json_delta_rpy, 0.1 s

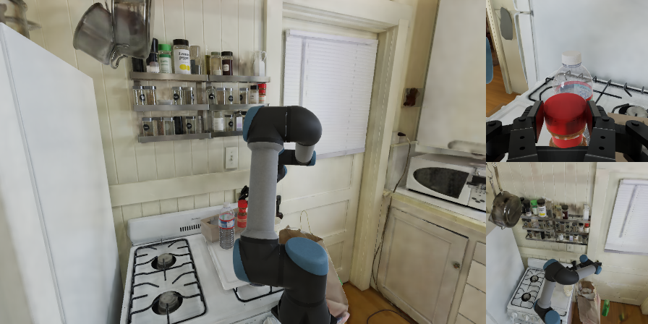R 406 -68 246, -27 93 -26, 96 28 0, 39. Camera -389 467 639, 81 -53 -23, -55 -84 -1

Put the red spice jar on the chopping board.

{"arm": {"position": {"x": 0.3, "y": 0.1, "z": -12.6}, "rotation": {"roll": -0.2, "pitch": 0.2, "yaw": 0.1}, "grip": 0.00}}
